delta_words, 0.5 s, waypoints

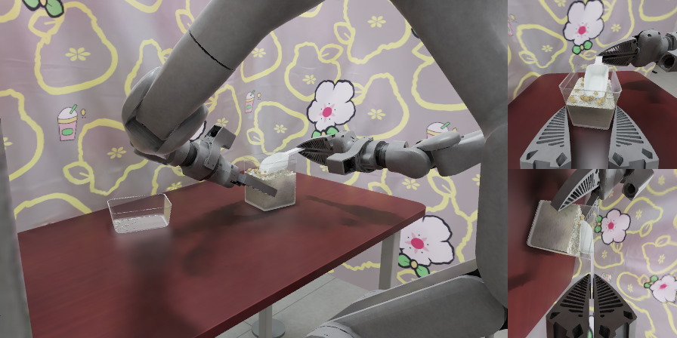R 131 298 1262, -70 9 70, -19 -98 -6, 5. L 8 385 1194, 65 50 57, 65 0 -76, 106. Camera 438, 0 27 96, 100 0 0

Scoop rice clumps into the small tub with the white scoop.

R left 8 down 2 near 9 tipaway 0 close 5 L right 0 close 41
